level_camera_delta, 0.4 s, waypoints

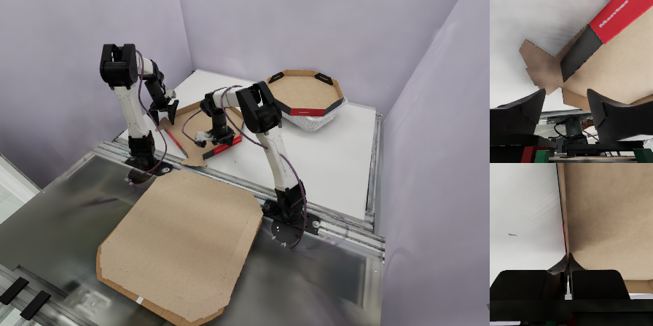R -68 717 755, 2 100 -2, -60 2 80, 1. L -382 710 901, 15 99 -4, 98 -16 -11, 77. Camera 735, 0 74 67, 100 0 0

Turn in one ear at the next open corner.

R500500500500500500499 L517507452502502518505
